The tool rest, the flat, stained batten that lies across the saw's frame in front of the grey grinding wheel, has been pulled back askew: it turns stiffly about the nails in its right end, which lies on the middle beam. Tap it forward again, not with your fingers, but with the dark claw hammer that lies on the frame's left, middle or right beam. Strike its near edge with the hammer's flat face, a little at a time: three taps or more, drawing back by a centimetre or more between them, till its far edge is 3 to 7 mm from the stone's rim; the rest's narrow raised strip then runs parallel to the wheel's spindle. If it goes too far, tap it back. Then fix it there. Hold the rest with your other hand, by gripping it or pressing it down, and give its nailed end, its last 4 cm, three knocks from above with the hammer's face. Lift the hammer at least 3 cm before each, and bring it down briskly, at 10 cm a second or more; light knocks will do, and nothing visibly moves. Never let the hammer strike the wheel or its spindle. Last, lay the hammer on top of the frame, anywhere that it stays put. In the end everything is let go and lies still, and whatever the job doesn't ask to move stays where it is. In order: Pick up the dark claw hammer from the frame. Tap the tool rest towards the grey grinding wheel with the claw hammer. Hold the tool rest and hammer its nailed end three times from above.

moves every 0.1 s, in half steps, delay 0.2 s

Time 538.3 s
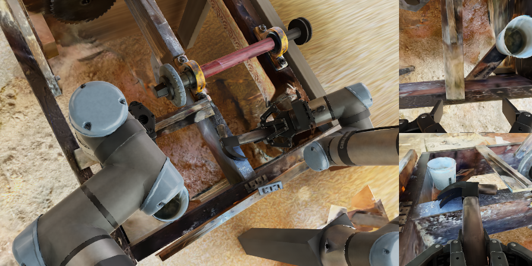C568 R598715314424559472467502594031 L493684287500600500545500411088

R500500500500500500528
R498498500500500500512
hold
hold
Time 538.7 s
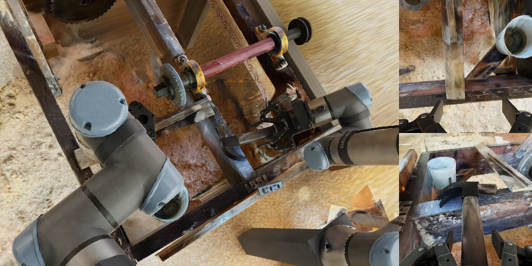C568 R598715314424559472467502594062 L493684287500600500545500411088

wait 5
R504492502
R508486503
R517464506
R525444509
R529412511
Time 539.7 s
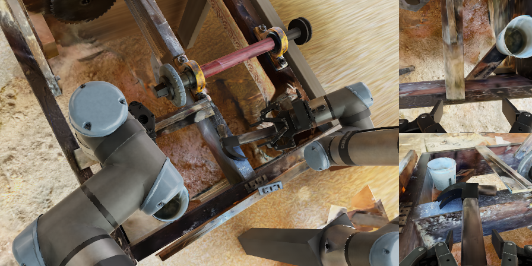C568 R598714314424559472467502594062 L493684287500600500545500411088

R531388510
R527376509
R523370507
R519388504
